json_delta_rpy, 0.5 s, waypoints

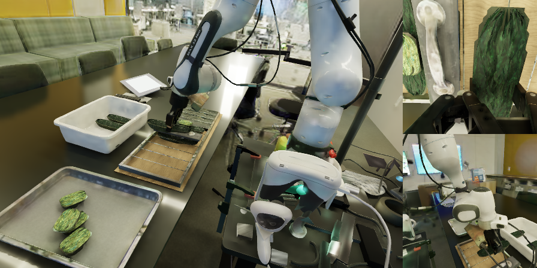R 517 -38 114, 20 3 -98, -12 99 0, 45. Camera 123 716 586, 28 -82 -50, -92 -38 12

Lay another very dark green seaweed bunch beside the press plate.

{"arm": {"position": {"x": -10.5, "y": -5.5, "z": -14.5}, "rotation": {"roll": 0.2, "pitch": -0.9, "yaw": 0.3}, "grip": 0.05}}
